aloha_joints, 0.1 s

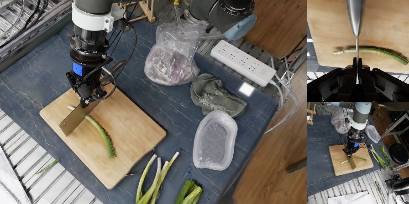R joints -18 -86 111 -132 -84 -197, 604 -45 88, 34 1 -94, -4 100 0, 3. Camera 793 317 754, -41 -27 -87, -60 80 4
[-0.313, -1.502, 1.932, -2.306, -1.469, -3.438, 0.04]

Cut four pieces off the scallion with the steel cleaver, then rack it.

[-0.311, -1.519, 1.904, -2.266, -1.469, -3.436, 0.00]
